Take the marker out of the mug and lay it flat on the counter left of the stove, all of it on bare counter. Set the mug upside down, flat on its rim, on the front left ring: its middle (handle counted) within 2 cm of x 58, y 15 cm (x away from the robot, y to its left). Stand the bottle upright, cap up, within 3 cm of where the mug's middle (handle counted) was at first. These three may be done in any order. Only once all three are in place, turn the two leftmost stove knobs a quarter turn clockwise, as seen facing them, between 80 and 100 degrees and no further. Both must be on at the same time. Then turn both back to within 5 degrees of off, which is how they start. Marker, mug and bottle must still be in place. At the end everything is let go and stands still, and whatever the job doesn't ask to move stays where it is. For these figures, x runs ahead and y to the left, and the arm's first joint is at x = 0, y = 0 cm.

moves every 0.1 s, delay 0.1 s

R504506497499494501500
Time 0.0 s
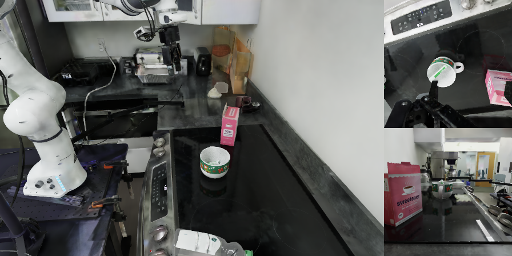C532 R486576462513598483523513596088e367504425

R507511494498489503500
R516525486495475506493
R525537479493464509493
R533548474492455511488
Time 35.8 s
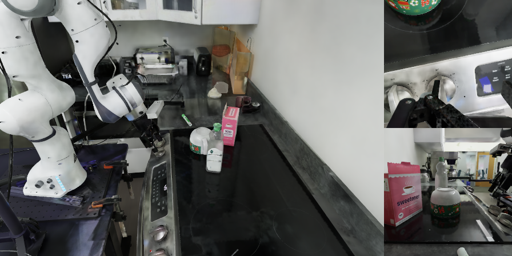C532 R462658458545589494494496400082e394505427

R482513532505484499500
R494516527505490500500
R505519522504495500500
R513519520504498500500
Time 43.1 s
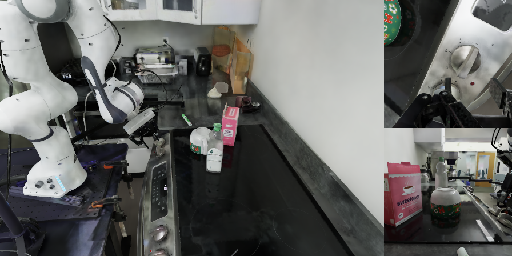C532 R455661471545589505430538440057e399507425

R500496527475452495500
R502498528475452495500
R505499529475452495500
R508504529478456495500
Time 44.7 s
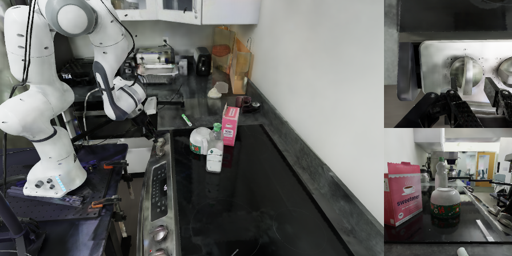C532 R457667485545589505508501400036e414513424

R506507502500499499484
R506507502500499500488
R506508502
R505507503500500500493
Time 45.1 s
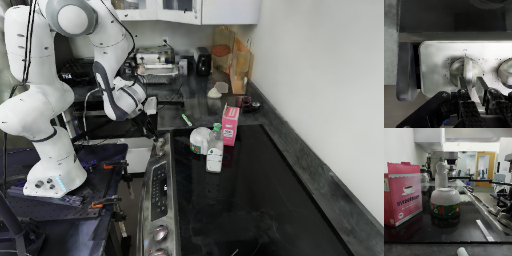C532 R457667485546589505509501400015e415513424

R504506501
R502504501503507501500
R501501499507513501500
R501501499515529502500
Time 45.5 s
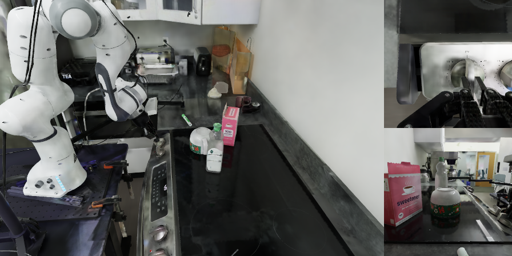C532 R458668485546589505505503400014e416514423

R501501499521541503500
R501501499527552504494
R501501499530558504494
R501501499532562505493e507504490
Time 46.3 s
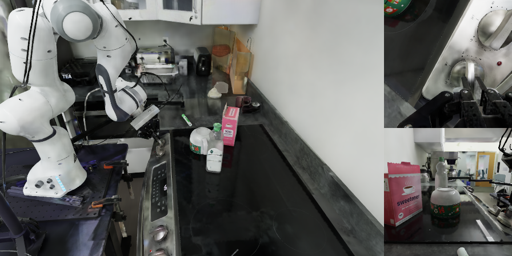C532 R458668485546589505419544461014e418515421

R500501498519538503490
R500501498512523502490
R500501498507514501490
R500501498503507501490
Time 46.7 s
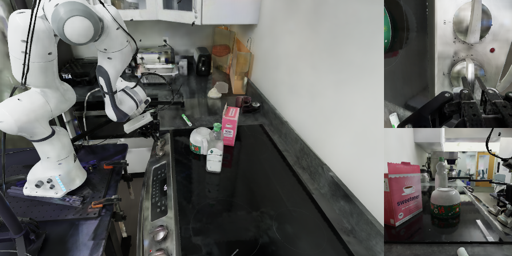C532 R458668485546589505412546493014e419516419

R500501498502504501490
R500501498501503500490
R500501498
R500501498
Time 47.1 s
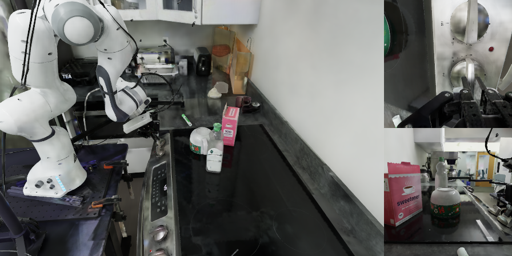C532 R458668485546589505411546495014e419516419

R500501498
R500501498498496500490
R500501498494489499490
R500501498486473498490
R500501498479460497490
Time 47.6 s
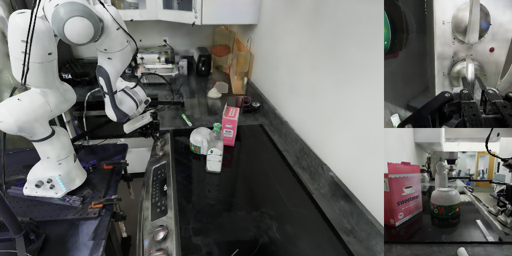C532 R458668485546589505413546485014e419516419

R500501498473449497490
R500501498470442496490
R500501498468439496490
R500501498467438497490
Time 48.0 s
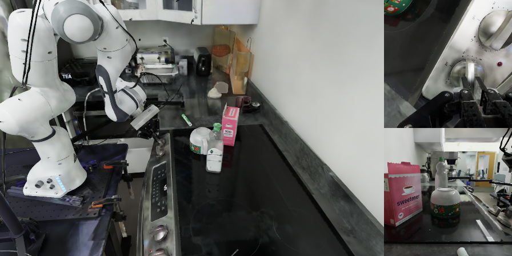C532 R458668485547588505437537431014e418515421

R500501498468439497490
R500501498469442497490
R500501499475453498490
R501501499481464499490
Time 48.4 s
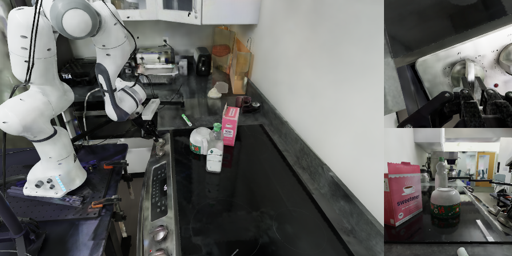C532 R458668485547588504489511401014e416514424

R500501499488478501490
R500501499494488502490
R500500499497494502530
R500500499499497502530
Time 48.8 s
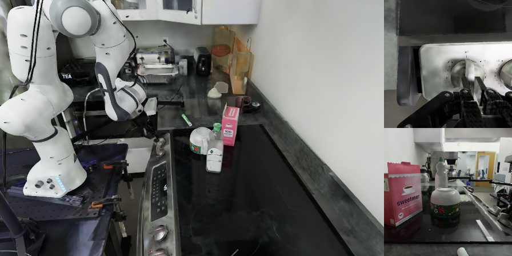C532 R458668485548588504507501400014e415514425

R498497499501502503532
R495492500503505503524
R490483499509515503521
R487475496513524503512
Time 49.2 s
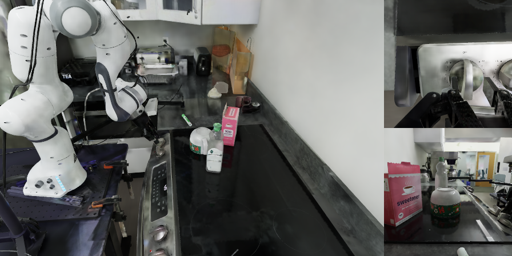C532 R458668485545589504503503400047e414513425

R489471489518534502507
R490471480520541501500
R493476472521545501505
R495482466522548501500
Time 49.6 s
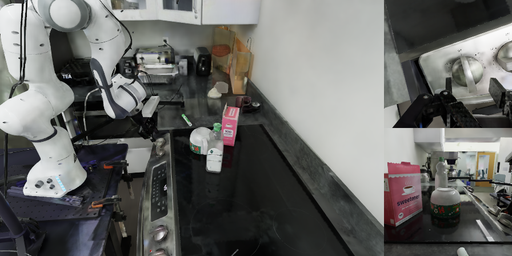C532 R456663484544590507468522408054e408510426

R497487465522549501500
R498490465523549501500
R499492466523548502500
R500493467523548502500
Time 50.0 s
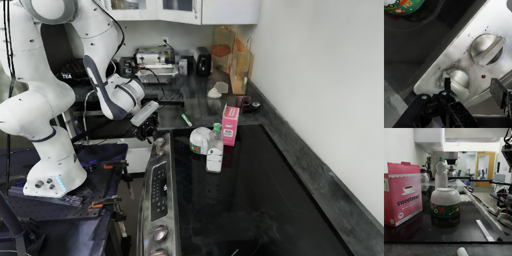C532 R456661476545589506430539440057e401508426

R502497469521544502500
R503501471520541502500
R504507478515530502500
R504511484510522502500
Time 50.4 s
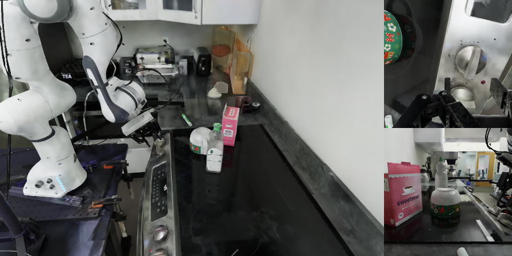C532 R458662469546589505414546481057e401507425

R504515491506513501500e523507491
R506517496504508501500
R506515500503505500500
R505512503502503500500
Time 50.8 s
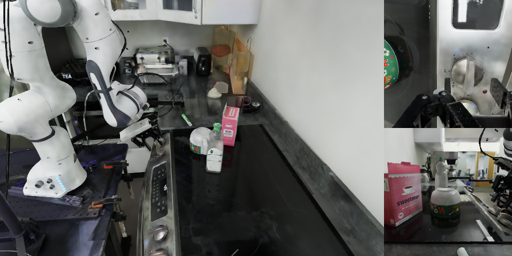C532 R460666465545589504411545491057e406509422

R502507502502502499485
R500504499501501499485
R500501498501501499473
R500499498501502498483
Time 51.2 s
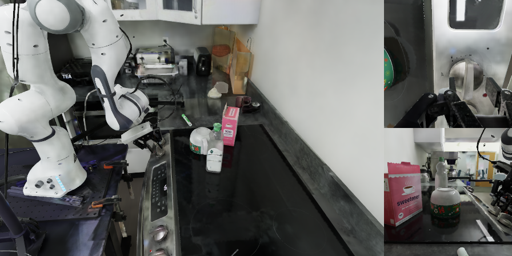C532 R460668466544589505411545491041e411511420

R501497499501502498478
R501497499500502498484
R501497499500502498489
R500497499
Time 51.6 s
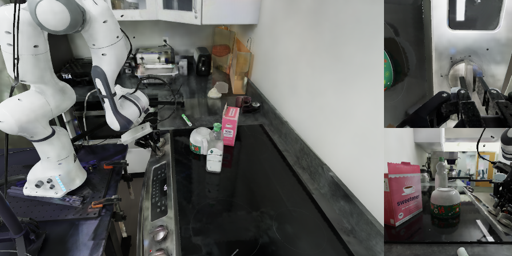C532 R460669465545589505411545492019e411511420

R500497499500502499493
R498497500
R498498499497494499500
R498498499493488498500
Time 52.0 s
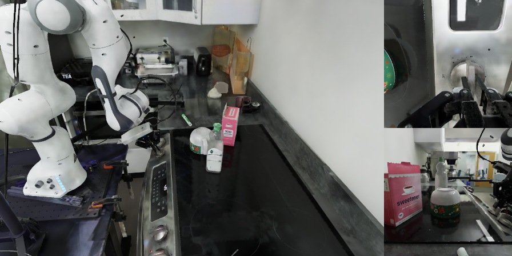C532 R461668465545589505411545493014e411511420

R498498499485472497500
R498498499478458496500
R498498499472447496494
R498498499469440496494
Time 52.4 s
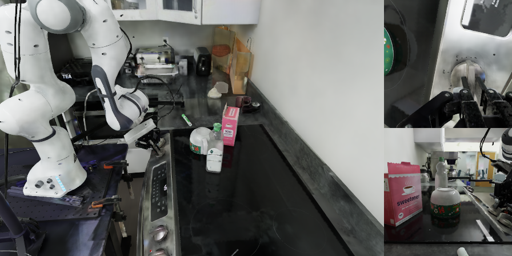C532 R461668465546589505420544459014e411511421

R498498499467437496492
R497498499467436497490
R497498499468437497490
R497498499469439498490
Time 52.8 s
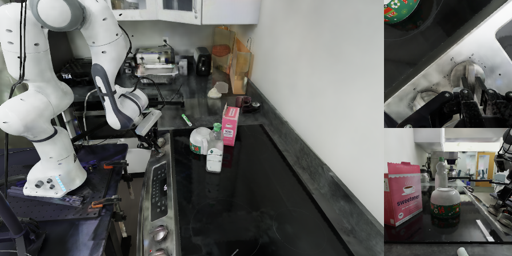C532 R461668465547588504463524410014e410510423

R497499499475451499490
R497499499480462500490
R497499499488476501490
R497499499493485502490
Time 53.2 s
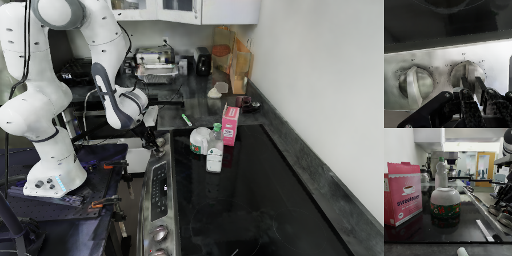C532 R461668466548588504503503400014e409510425

R497498499497492502530
R497498499498494502530
R494492498499495502536
R492486498499496503527
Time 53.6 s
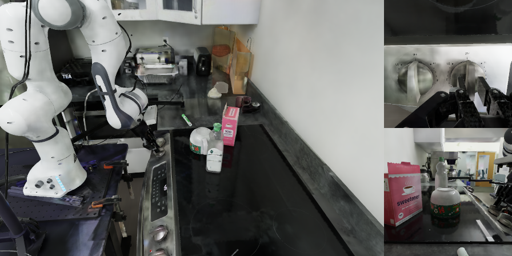C532 R460668466547588504508501400031e407510425

R488472496499497502533
R484460494499498501524
R484458492498499500522
R486460491498500498513
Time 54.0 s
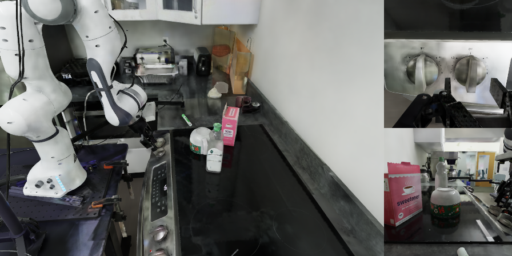C532 R457662467544590506510502401065e399507426

R491471491498500498505
R493482492
R495490494
R496496496
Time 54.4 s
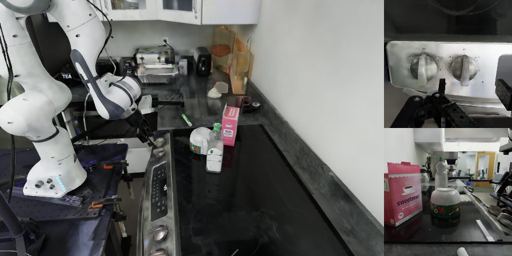C532 R455655465547588505510500401070e387504429

R496498498
R497499499
R498499499
R499498499
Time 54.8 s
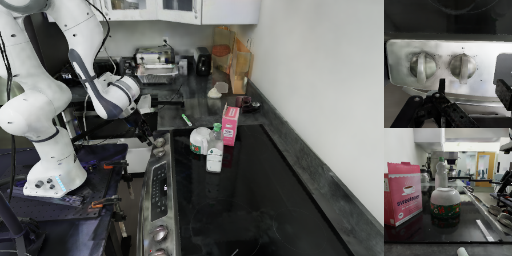C532 R454655465546589505511500401070e386504429

R500499498
R500499498
R500500498
hold
